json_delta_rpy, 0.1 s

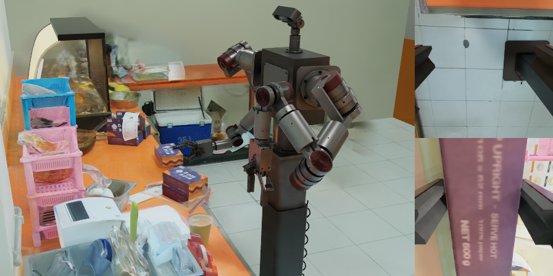R 337 -461 36, 100 0 -7, 7 0 100, 54. L 322 457 223, 2 -3 -100, 1 -100 3, 82. Camera 936 1678 932, -32 -88 -34, -94 34 0

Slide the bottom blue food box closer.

{"right": {"position": {"x": 0.3, "y": -0.3, "z": 5.6}, "grip": 0.59}}
